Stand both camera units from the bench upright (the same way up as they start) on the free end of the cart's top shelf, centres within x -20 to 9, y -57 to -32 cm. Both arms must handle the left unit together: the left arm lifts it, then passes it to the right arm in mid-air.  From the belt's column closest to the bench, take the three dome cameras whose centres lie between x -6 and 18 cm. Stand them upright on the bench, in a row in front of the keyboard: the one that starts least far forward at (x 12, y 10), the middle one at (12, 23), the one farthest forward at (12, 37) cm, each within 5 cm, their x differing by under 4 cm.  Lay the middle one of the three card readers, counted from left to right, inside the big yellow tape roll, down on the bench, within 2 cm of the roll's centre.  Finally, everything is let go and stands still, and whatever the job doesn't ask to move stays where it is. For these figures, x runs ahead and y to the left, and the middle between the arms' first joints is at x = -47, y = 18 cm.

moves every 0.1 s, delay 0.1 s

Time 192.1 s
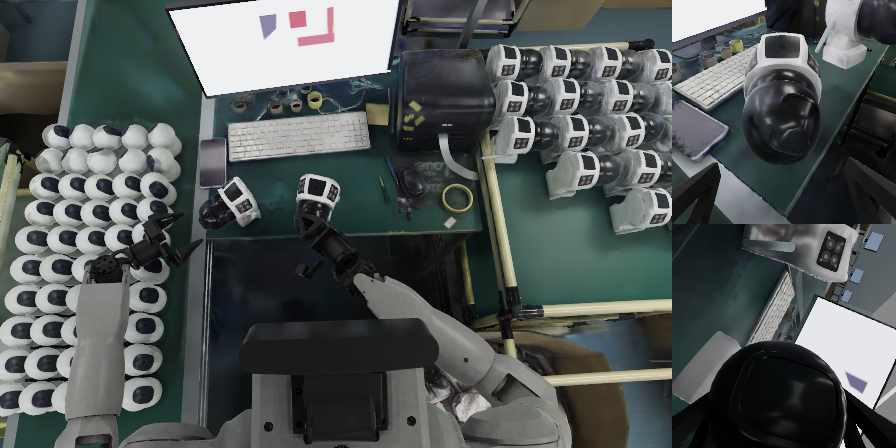C573 R482761332444540573453412513081e597751225 L407770331575529559561500421089e384738193

hold
hold
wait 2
R512495500500503500490 L508502506
R523491501500506500490 L515505512500500499500
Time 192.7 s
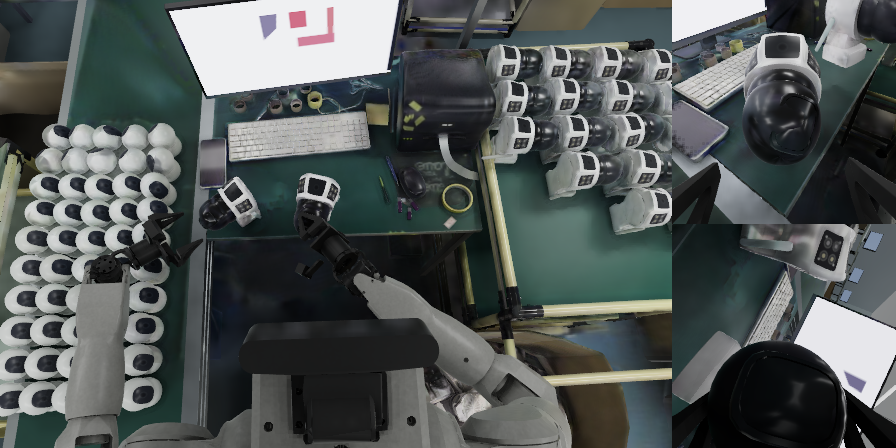C573 R482760333445540573454412512081e597750224 L407770331575530559562500421089e385739193

R540486500499510500490 L520505516
R550488497498511499490 L521505516
R557488495499514499490 L521505515
R560489495499515499490 L520505515
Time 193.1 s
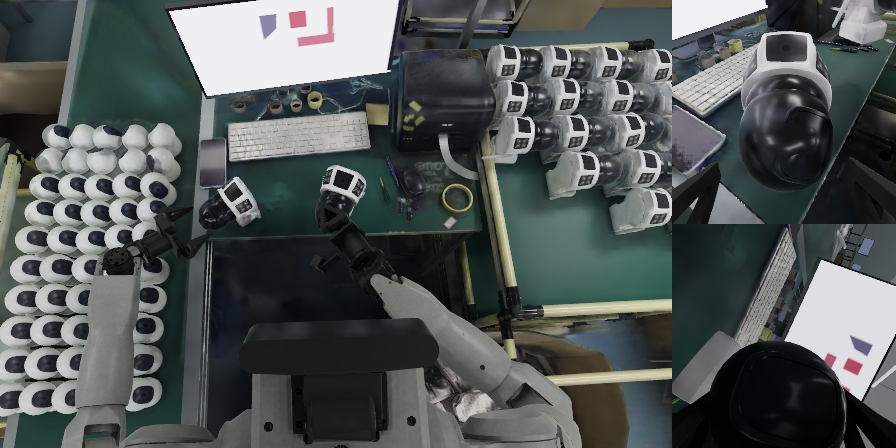C573 R502751335458538582457412519081e604747219 L414773337575530559562500421089e387741199

R563494495498518499490 L520505515
R564498495498520499490 L520505515
R564503494498522499490 L520504514
R562506493498522499490 L519504514
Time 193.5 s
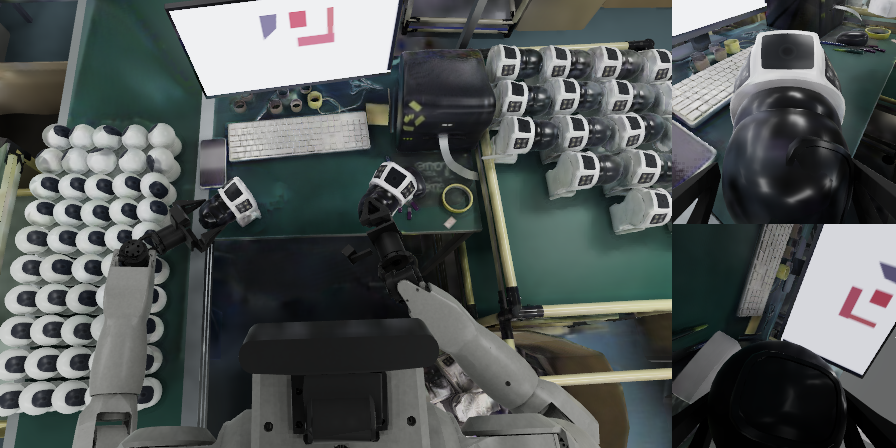C573 R525748336480539590464412530081e611742211 L420776342575530559562500421089e390744203

R564506490499520499490 L512502509
R566505488499518499490 L505499504
R568505484499515499490 L502499501500499499460
R566506481498513499490e508483459 L502500500500499499460
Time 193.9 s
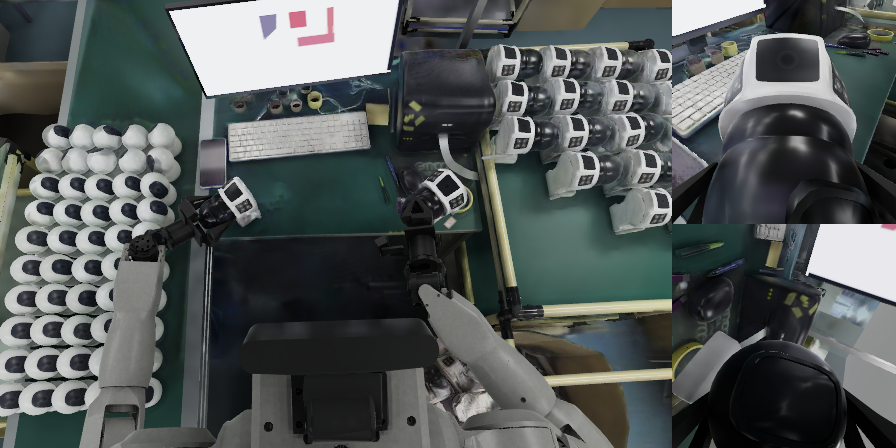C573 R555747335509539592476411540081e615738199 L424777345575529559561500421075e392745206

R565507478498510498490e504482454 L501500500500500499460
R566508475498509500490 L501499501500500500460
R569509473497509500490e503477452 L502500500500500500460
R575508473497510499490e500477453
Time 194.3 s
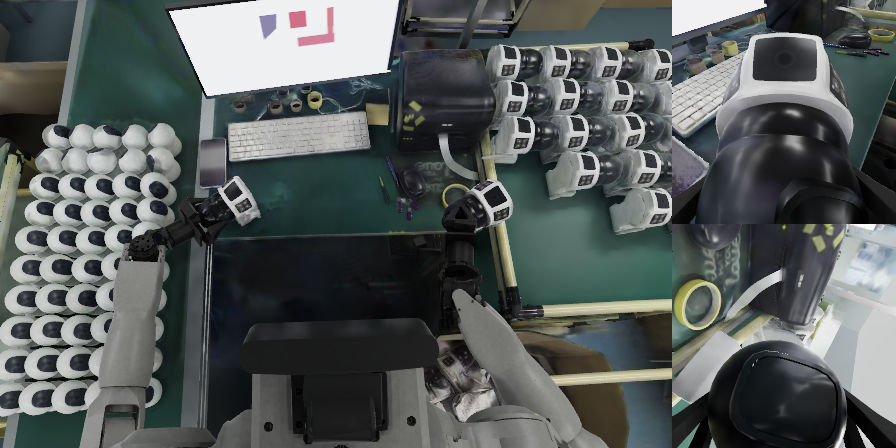C573 R579748330521539590481412543081e618731185 L424777345575529559562500421075e392745206

R579506473499511499490e496479454 L501493500
R577508472498511499490e492481458 L501485500
R575512471497511499490e490484463 L503473500
R569511473497510500490 L505462501
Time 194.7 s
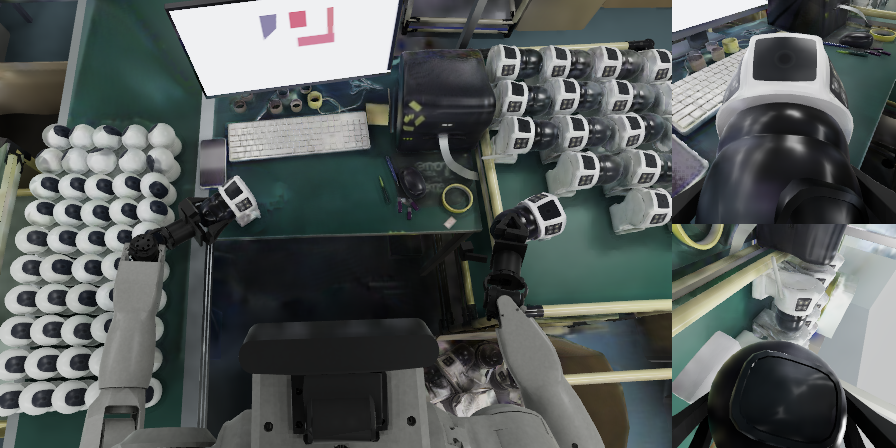C573 R611746323536538585487411544081e617725172 L425775344574532559563497422075e392745205

R563510477497508501490 L506458502503501499490
R564507479498508500490 L505459504504501499490
R567505479499509499490e481506487 L503475502
R566505478498509499490e477512492 L502487501
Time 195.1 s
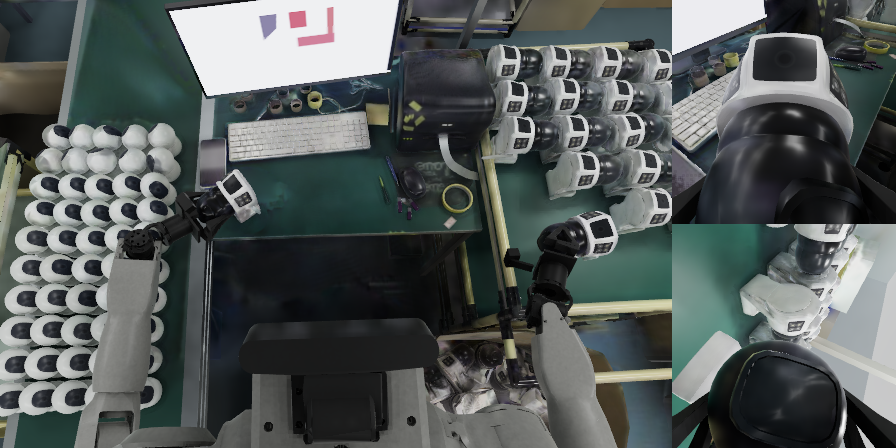C573 R637747316546539580493412546081e613723164 L426764345575531559562499422075e390744204

R564509479498510500490 L501493501
R562512480498510501490 L501493501
R545520489499506500490e488513506 L501492501
R529529494e483518509 L502491501
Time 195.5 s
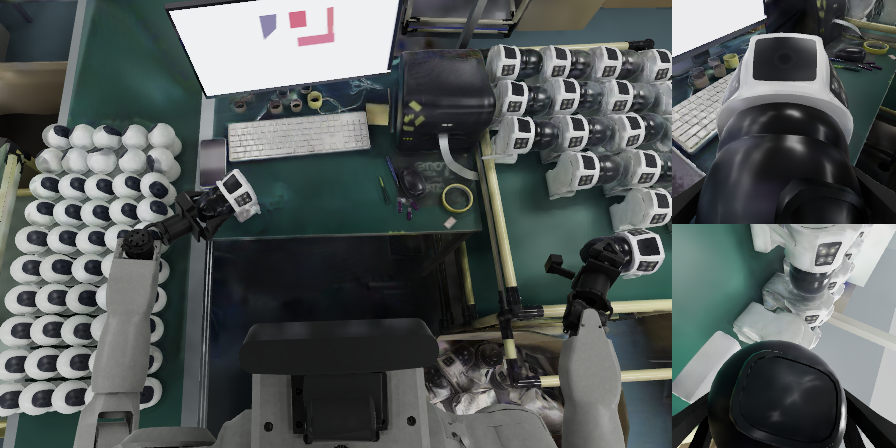C573 R662751309556539573499412548081e607727163 L426764345575531559562498422075e390744204

R512537499 L501492501
R506540498 L500494501
R505525499 L499497501
R506511501e490510506 L500498501
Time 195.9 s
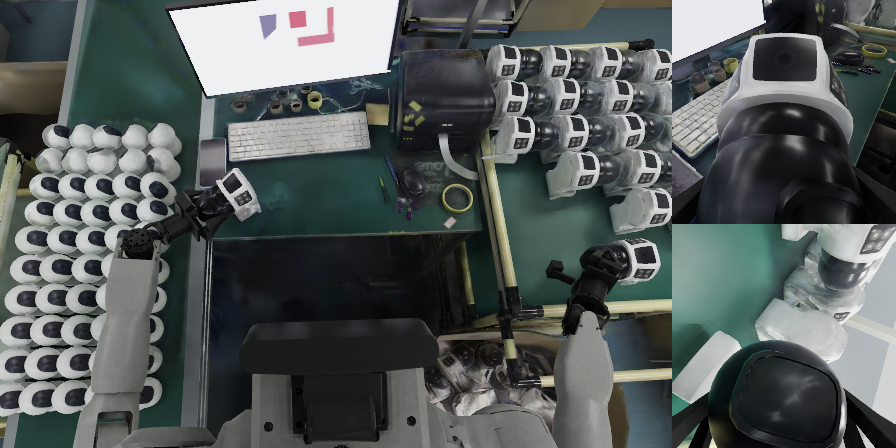C573 R664766308555541573501412548081e602732165 L426763345575530559562499422075e390744204

R503506502e490510506
R502506502
R501509499
R502508499
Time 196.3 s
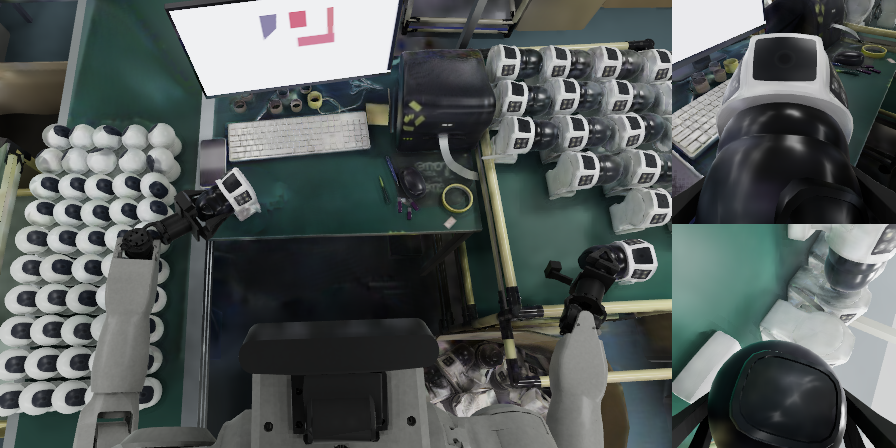C573 R665768309555540573500412548081e599735167 L426762345575530559562499422075e390744204

R501505500
R500504500e496503502
R500504499e496503501
R501502499
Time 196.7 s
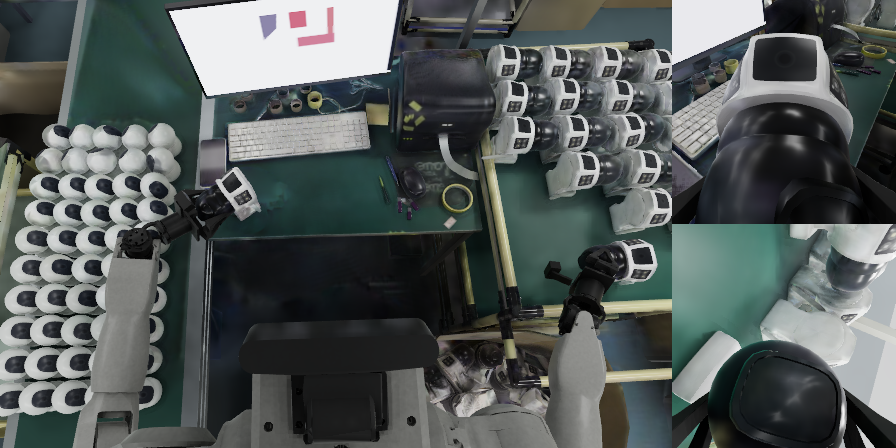C573 R665768309556539574499412547081e599735167 L426762345575530559562499421075e390744204

R501503499
R501503499
R501503499
R500503498
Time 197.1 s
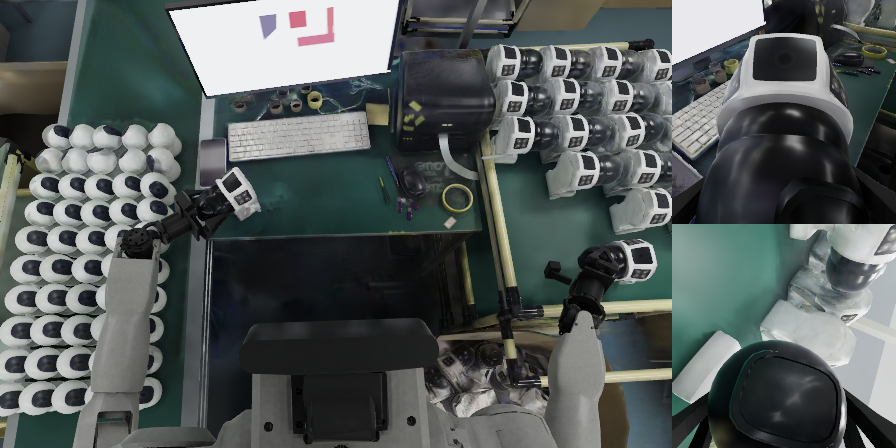C573 R665768309556539573499412547081e598736168 L426762345575530559562499421075e390744204

R500503498
R500502499
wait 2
R500502499
hold
R500501499500501500514
R500501500500501500510
R500502500500500500509
